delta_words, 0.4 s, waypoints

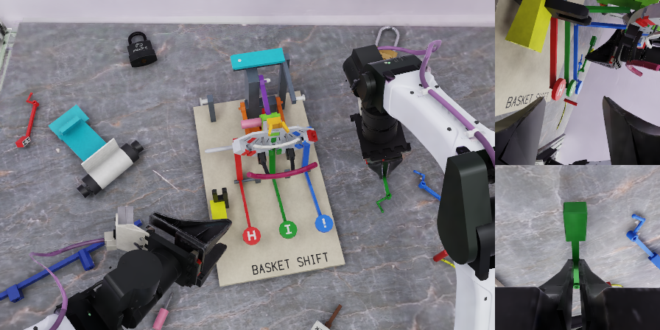R 241 818 373, 22 98 3, 97 -22 10, 5. L -55 756 228, 49 40 77, 17 -91 37, 57. Camera 868, -1 91 42, 100 1 0

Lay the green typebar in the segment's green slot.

R right 10 up 25 near 20 tipaway 13 ccw 14 tipleft 7 close 5 L right 15 up 20 near 5 tipaway 12 cw 11 tipleft 12 close 24
